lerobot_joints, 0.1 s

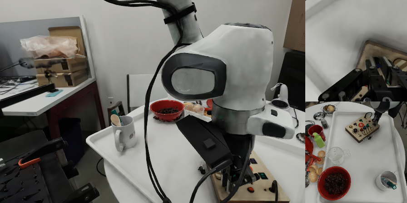R joints -4 45 -17 -122 44 164 -33, 470 -245 55, 2 -1 -100, 44 90 0, 12. Camera 161 -367 399, 58 71 -38, 75 -65 -7
{"j1.pos": -4.5, "j2.pos": 45.4, "j3.pos": -17.4, "j4.pos": -122.3, "j5.pos": 44.2, "j6.pos": 164.0, "j7.pos": -33.3, "grip.pos": 14}

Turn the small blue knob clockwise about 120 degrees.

{"j1.pos": 0.5, "j2.pos": 47.2, "j3.pos": -22.1, "j4.pos": -120.7, "j5.pos": 48.7, "j6.pos": 160.2, "j7.pos": -13.8, "grip.pos": 0}
